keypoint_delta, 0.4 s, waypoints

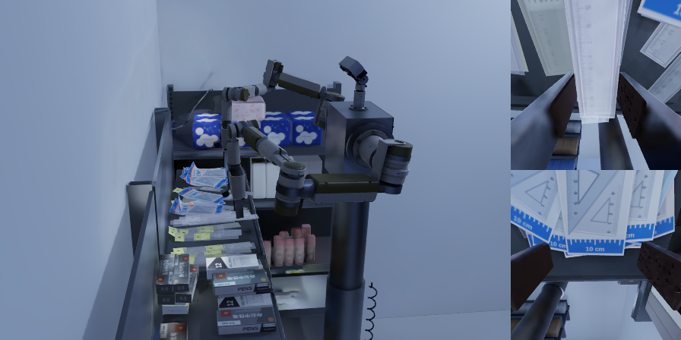R -122 721 2078, -2 100 1, -11 -1 99, 83. L -59 759 1647, 6 100 3, -18 -2 98, 38. Camera 793, 0 34 94, 100 0 0

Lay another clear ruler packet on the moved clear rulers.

R500500500500500496499500505 L500493500499500511503501491
